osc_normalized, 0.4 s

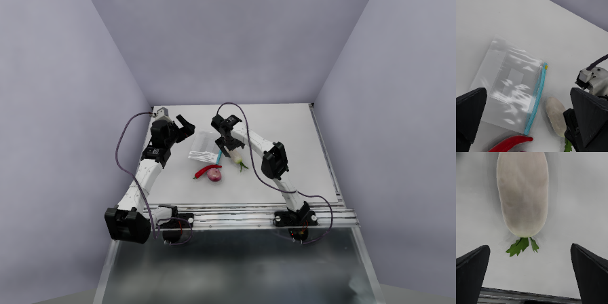R 343 -15 105, 20 -7 -98, 53 -83 17, 84. L 374 226 264, 91 -17 -39, 7 -85 53, 89. Camera -152 13 951, 50 1 -87, -1 -100 -2

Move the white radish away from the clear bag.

[0.053, 0.038, -0.141, 0.000, 0.000, 0.000, -0.88, 0.000, 0.000, 0.000, 0.000, 0.000, 0.000, -0.99]
